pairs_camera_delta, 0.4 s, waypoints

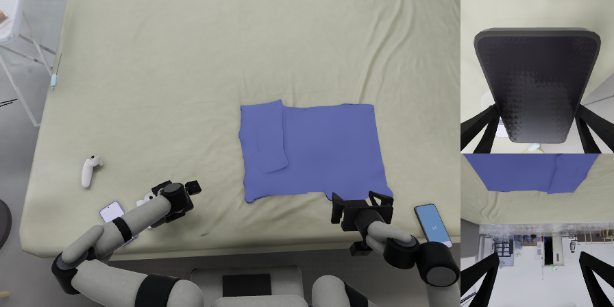R 304 106 809, -2 -46 89, -100 4 0, 89. L -211 183 1115, -15 45 88, 46 82 -34, 82. Camera 1167, -2 -42 -91

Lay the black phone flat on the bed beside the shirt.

R: grip=-1 | L: position x=+53 y=+19 z=+37 rotation rx=-0.5 ry=+2.2 rz=+2.2 grip=-16
